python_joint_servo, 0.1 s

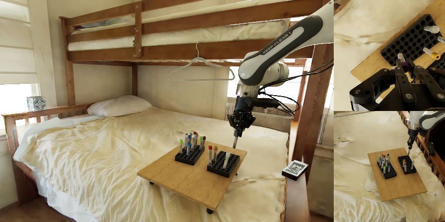R joints -28 -1 9 -130 6 132 6, 507 -159 354, 7 6 -100, 47 88 8, 16. Camera 194 599 617, 69 -69 -22, -70 -71 3
arm.servo_j([-0.495, -0.021, 0.166, -2.261, 0.096, 2.306, 0.102])
arm.gripper.move(0.016)

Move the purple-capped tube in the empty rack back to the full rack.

arm.servo_j([-0.442, 0.028, 0.225, -2.069, 0.028, 2.139, 0.263])
arm.gripper.move(0.000)
